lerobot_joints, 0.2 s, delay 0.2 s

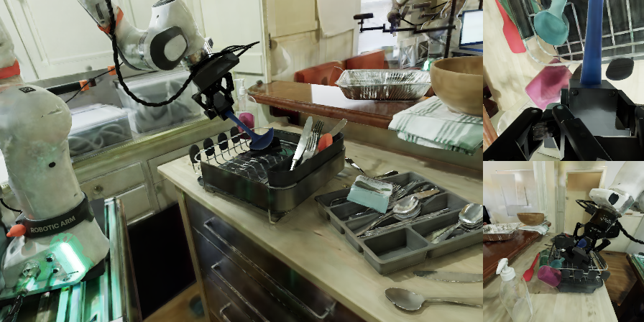R joints 33 -7 -5 -151 1 171 -70, 475 250 229, 40 22 -89, -91 -6 -42, 46. Camera 182 -657 484, 31 85 -43, 92 -39 -10
{"j1.pos": 32.8, "j2.pos": -7.1, "j3.pos": -5.1, "j4.pos": -150.7, "j5.pos": 1.3, "j6.pos": 170.7, "j7.pos": -70.2, "grip.pos": 54}

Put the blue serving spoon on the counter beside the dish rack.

{"j1.pos": 28.5, "j2.pos": -5.6, "j3.pos": 2.9, "j4.pos": -144.6, "j5.pos": -8.8, "j6.pos": 159.3, "j7.pos": -45.7, "grip.pos": 6}
